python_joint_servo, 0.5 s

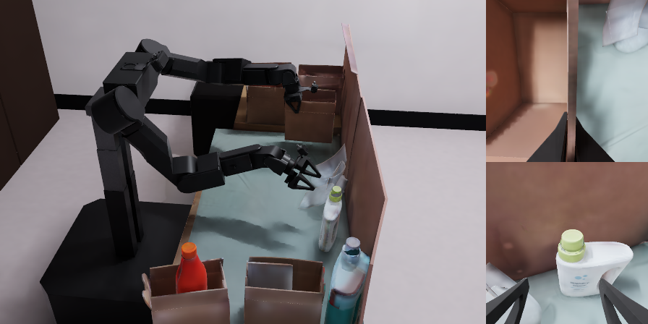R joints -33 -15 5 -69 16 -27 36, 641 -124 148, 89 -27 -36, -29 -96 -1, 75. L joints 58 -40 -47 74 57 19 -88, 569 327 178, 24 -3 -97, -6 -100 1, 4. Camera 542 -1551 1193, -9 82 -56, 99 10 0
right.servo_j([-0.570, -0.265, 0.090, -1.212, 0.287, -0.463, 0.635])
right.gripper.move(0.075)
left.servo_j([1.004, -0.692, -0.813, 1.298, 0.991, 0.323, -1.543])
left.gripper.move(0.004)

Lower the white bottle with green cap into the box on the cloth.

right.servo_j([-0.580, -0.248, 0.088, -1.213, 0.286, -0.463, 0.638])
left.servo_j([0.996, -0.695, -0.812, 1.309, 0.988, 0.326, -1.542])
left.gripper.move(0.000)
